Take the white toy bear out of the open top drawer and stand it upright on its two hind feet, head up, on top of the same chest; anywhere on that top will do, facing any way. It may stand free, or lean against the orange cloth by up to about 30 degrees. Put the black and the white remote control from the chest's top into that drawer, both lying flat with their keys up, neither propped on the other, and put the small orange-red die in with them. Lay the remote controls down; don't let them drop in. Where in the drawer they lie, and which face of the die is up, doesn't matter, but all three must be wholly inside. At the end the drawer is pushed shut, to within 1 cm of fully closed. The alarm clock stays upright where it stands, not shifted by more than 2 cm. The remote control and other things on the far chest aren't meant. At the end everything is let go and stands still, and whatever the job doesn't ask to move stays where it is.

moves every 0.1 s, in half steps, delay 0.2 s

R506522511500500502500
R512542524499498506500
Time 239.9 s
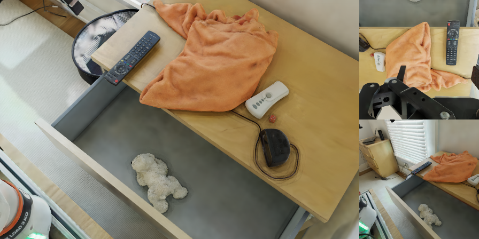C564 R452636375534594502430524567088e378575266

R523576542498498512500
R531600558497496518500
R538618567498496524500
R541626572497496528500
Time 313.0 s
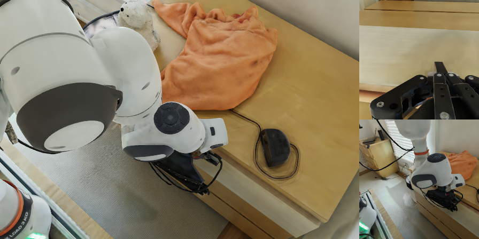C564 R525749341528595512423515562000e465593313

R506498503
hold
hold
hold
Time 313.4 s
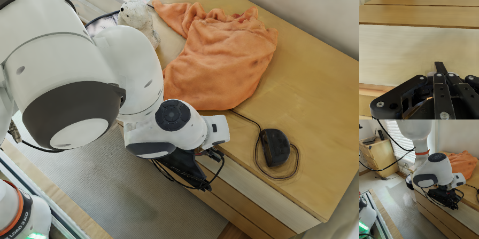C564 R526748342529595512424515563000e466594313

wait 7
R485484477
R470470459
R472432435497498506517
R468400414493498515517
R473370402490498527534
R476350399487498532525
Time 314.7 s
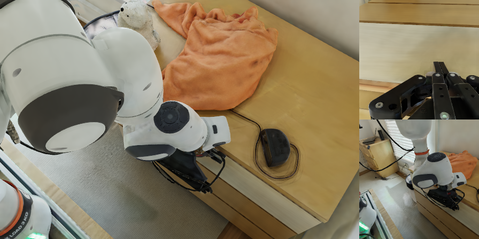C564 R529742337529595512424516564016e460588310

R478342401486496536538
R476344409486496536529
R475354417486498536540
R479366418486500536531
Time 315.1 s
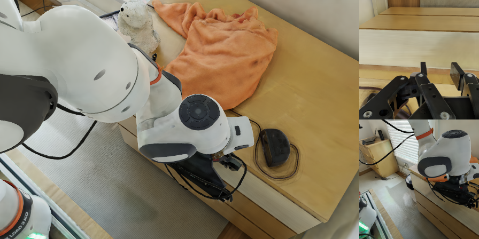C564 R533723327518598507422510562047e448577305

R477394427487500532532
R476418437489500529523
R469456454490500523514
R463486466493500517506
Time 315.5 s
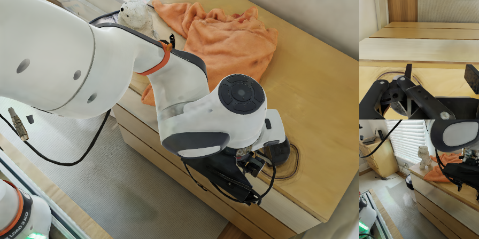C564 R536703319507600502421504561082e437571300

R460504471493502515500
R458510473496502513500
R460510473496500512500
R462510473496500512500
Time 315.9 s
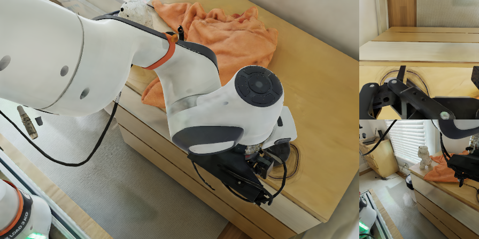C564 R536700318504600501421503561088e436571299

R467506476496500510500
R474504484497500506500
R483500491
R488498498
